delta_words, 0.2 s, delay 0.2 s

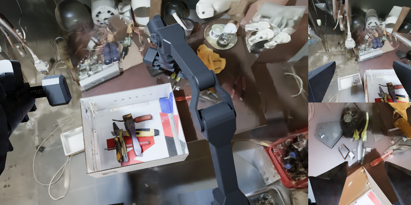R 64 724 429, 15 97 16, 90 -7 -42, 55. L -282 474 250, -10 63 77, 99 -3 15, 86. Camera 866, 0 92 39, 100 0 0

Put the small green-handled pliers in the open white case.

R right 22 down 66 away 46 tipaway 5 cw 8 tipleft 2 open 1 L right 0
